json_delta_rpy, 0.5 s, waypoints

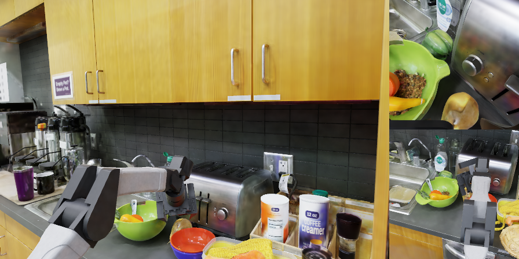R 622 165 85, 60 52 -60, 69 -72 7, 74. Camera 0 -399 477, 78 61 -11, 61 -79 -3

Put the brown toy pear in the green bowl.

{"arm": {"position": {"x": -1.1, "y": -11.8, "z": 10.9}, "rotation": {"roll": -0.8, "pitch": -1.3, "yaw": 0.1}}}
